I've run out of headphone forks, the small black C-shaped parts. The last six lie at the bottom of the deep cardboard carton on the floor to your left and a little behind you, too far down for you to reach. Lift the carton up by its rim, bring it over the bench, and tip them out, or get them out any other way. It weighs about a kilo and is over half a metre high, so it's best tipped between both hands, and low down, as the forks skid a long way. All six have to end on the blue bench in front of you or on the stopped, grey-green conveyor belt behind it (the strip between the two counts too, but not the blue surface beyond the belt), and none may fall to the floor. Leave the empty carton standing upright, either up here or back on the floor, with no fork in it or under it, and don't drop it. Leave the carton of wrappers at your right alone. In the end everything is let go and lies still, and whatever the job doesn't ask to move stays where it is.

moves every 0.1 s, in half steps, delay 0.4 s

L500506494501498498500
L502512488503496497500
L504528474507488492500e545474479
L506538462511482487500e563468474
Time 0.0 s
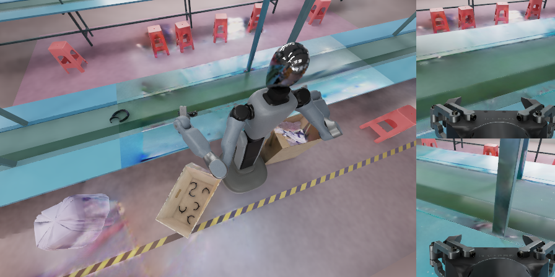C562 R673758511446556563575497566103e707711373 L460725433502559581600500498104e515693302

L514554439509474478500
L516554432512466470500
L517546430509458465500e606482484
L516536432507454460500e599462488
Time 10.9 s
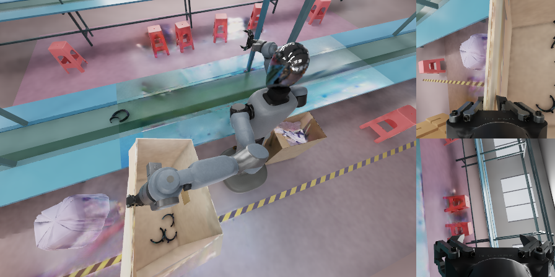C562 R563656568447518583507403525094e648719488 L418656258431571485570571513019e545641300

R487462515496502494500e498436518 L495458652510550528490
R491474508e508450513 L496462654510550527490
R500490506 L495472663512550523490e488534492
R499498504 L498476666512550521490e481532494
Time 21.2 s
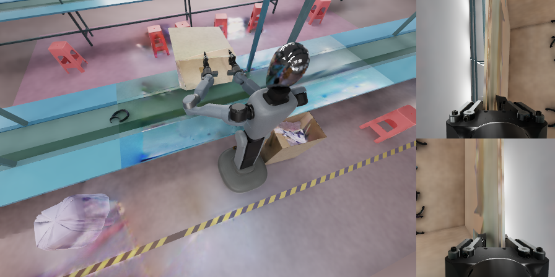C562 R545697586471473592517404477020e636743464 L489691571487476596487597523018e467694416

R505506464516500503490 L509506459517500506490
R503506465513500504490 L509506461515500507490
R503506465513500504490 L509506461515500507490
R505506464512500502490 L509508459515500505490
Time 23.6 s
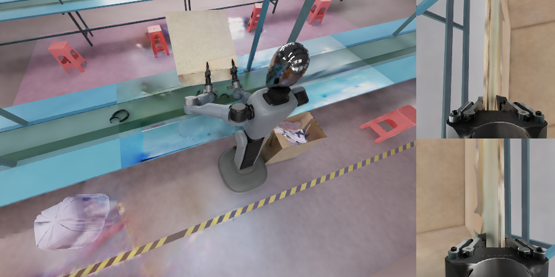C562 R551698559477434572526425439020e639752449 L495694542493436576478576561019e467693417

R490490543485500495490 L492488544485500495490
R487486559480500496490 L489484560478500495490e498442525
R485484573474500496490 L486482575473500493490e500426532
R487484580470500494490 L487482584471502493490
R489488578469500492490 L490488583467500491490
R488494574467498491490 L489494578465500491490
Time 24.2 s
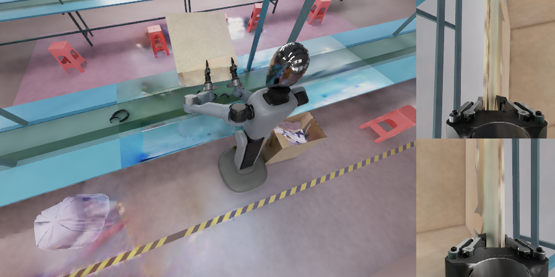C562 R549698567475443578523418448019e639750453 L493693550491444583479582553019e467688419

R491490560465498493490 L492488563463498490490
R495480549465498493490 L496480551465498491490e506422508
R499424535468498494490 L500424538468498489490e504398493
R501376528471496493490 L503376530469498492490
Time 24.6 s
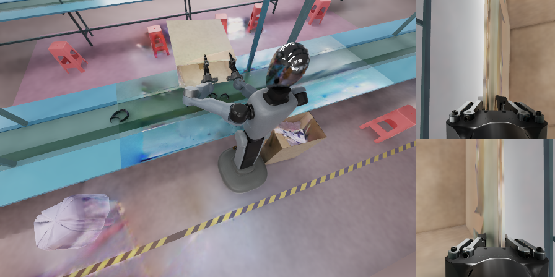C562 R546698583472465589519407469019e637745462 L489693567488467593484594531019e467674423

R501344521475496494490 L505344523473498491490
R502344520475496494490e456398584 L504344520473498491490
R501364521471496493490e449390574 L504364520471496491490
R501372521470496494490 L503370522471496491490
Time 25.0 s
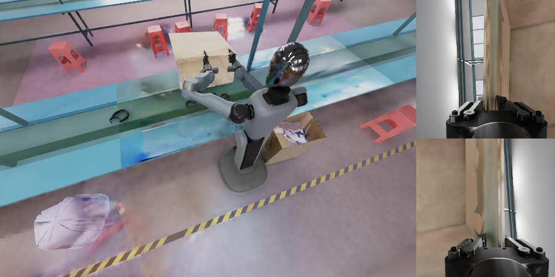C562 R545689591469493595512401497019e635734475 L488684576484494599490599504019e469657423

R501388521473496493490 L501386521472496489490
R498400520473496493490 L500398519474494489490
R496426520477496494490 L499424516478494491490
R498442518480496496490 L499440515482496492490
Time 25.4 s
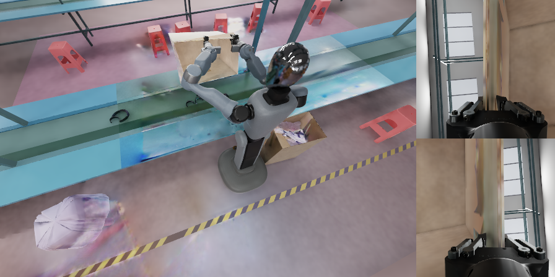C562 R546666595467512593507401516019e630716490 L489661579483514597495599485019e473638421

R498464512484496497490 L501462511486498491490
R497476510486496498490 L499472508490498492490
R494490504492498499490e506464508 L499486504494498494490e520484509
R496500501e511482506 L500494500
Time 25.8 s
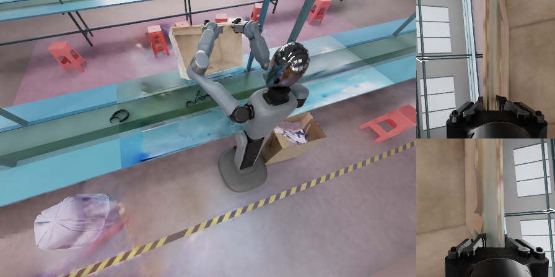C562 R546648599466530589502405532019e624692499 L490643583481532593500595468019e483625425

R496506499
R497506501
R499504502
R499504502
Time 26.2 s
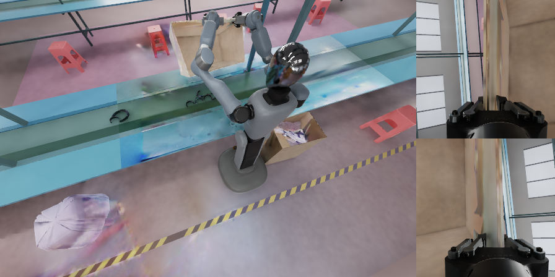C562 R546643600465536586500408539019e623682501 L490638584480538590504592462018e489621428

R499504502
hold
hold
hold
hold
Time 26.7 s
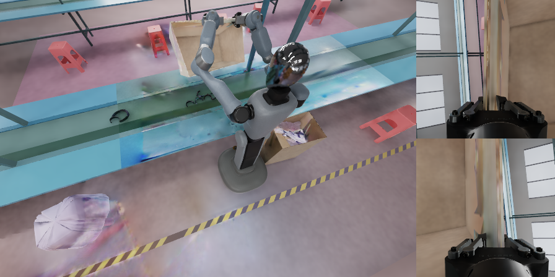C562 R546643600465536586500408539019e624682501 L490639584480538590504592462018e489621428

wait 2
R500502500501500498534
R500502500501500498534
R501504498500500500529
R501508498498500499510 L487492500
R502508501 L481490500
R502506501 L485492501
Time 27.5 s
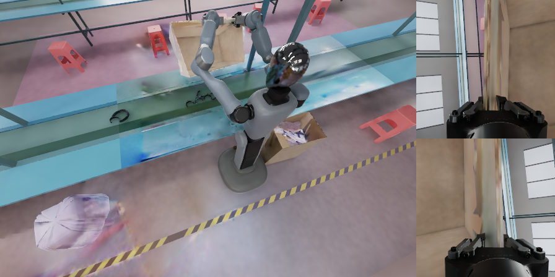C562 R546643601464536586500408538032e624682501 L491639584481539590505592461018e489621428

L493496502
hold
R504498493500500500516
R507494485502498501516
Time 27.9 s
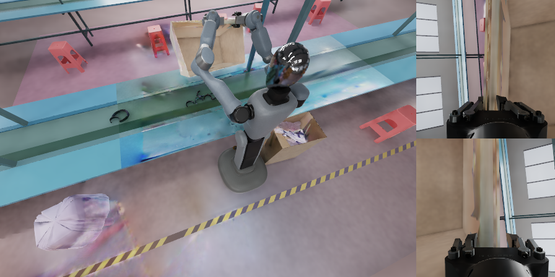C562 R546643600464536586499408539051e624682501 L491639584481539590505592461019e489621428

R516482465506494502521
R522478446506490502513
R528464427510486503517e563516508
R530458415511484504511e570514506
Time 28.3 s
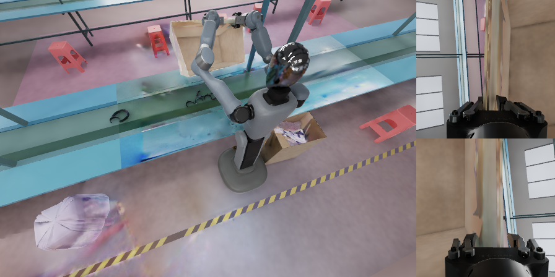C562 R546643599464536586499408538064e626683501 L491639584481539590505592461019e489621428

R530460421511488504516
R521468429510488503511
R514478450506492502516
R512484470504496501511
